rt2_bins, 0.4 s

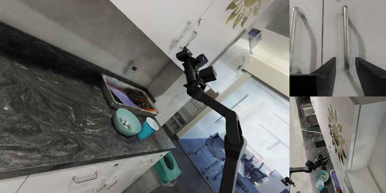R 633 -25 538, 86 6 51, 8 -100 -1, 25. Camera 118 584 440, 61 -73 -29, -44 -63 64

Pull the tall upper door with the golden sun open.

0 140 129 135 129 131 130 181
